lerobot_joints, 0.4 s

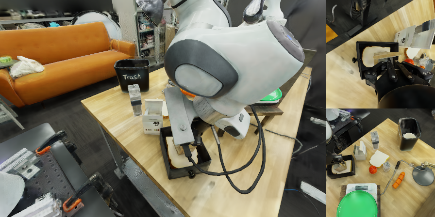R joints -16 27 -19 -121 41 127 -30, 465 -240 95, 7 42 -91, 59 72 38, 7. Camera 197 -385 445, 59 50 -63, 65 -76 1
{"j1.pos": -16.5, "j2.pos": 26.6, "j3.pos": -19.3, "j4.pos": -120.8, "j5.pos": 41.1, "j6.pos": 127.2, "j7.pos": -29.5, "grip.pos": 8}

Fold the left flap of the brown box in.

{"j1.pos": -9.8, "j2.pos": 28.1, "j3.pos": -22.0, "j4.pos": -119.8, "j5.pos": 33.6, "j6.pos": 130.1, "j7.pos": -18.7, "grip.pos": 8}
